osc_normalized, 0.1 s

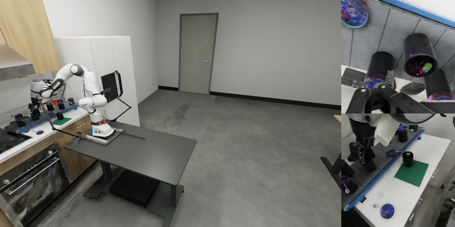R 623 196 351, 39 13 -91, -34 94 -1, 83. Camera -1264 1089 1081, 33 -83 -45, -93 -37 0

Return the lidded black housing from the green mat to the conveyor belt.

[-0.001, -0.006, 0.005, -0.004, -0.002, -0.004, -1.00]
